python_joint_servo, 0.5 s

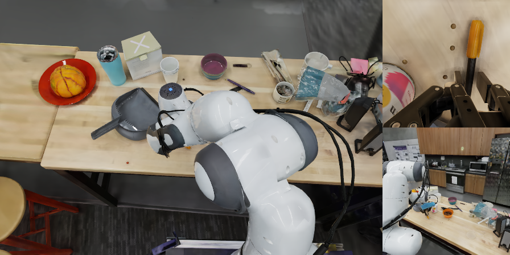R joints 14 22 12 -130 -8 152 -24, 481 242 18, 0 1 -100, -83 56 0, 26. Camera 24 171 1027, 45 1 -90, -1 -100 -1
arm.servo_j([0.242, 0.381, 0.210, -2.262, -0.139, 2.657, -0.421])
arm.gripper.move(0.026)

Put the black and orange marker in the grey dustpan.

arm.servo_j([0.255, 0.390, 0.201, -2.257, -0.144, 2.664, -0.382])
arm.gripper.move(0.027)
